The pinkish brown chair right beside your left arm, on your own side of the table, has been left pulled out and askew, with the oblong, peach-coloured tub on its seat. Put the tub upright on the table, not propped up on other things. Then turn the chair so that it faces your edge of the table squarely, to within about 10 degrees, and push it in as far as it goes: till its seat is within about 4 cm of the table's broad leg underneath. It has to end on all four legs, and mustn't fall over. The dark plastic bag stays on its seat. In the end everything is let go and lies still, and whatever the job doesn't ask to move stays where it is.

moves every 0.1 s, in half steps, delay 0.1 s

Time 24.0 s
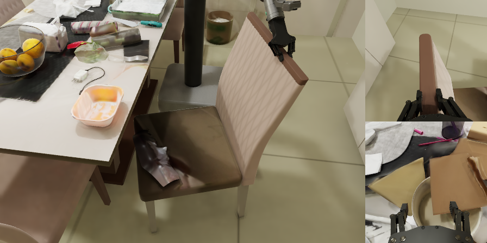C546 R405642731420560498499502600072e532629740 L587631451517560422402503481023e564599581

L414504437500522506490
L412504439500522506490
L410504441500522506490
L408504443500522506490
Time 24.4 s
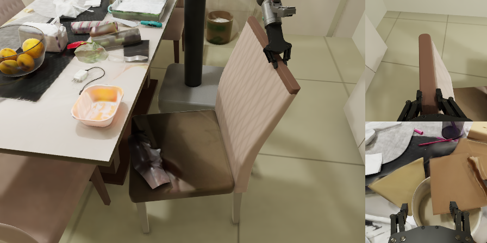C546 R405642731420560498499502600072e532629740 L579631440511560421401503489023e561595571

L404504445500520506490
L402504447500520506490
L398504453500522508490
L396504457500522508490
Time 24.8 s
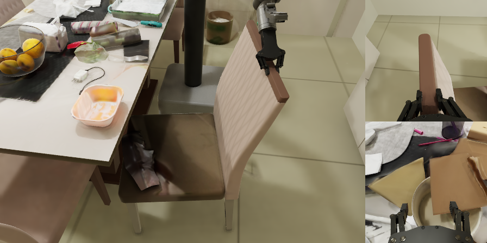C546 R405642731420560498499502600072e532629740 L569631430504560420400503497023e557592562

L395504464500520506490
L393504468500520506490
L413504481500516506490
L416504489502514506490
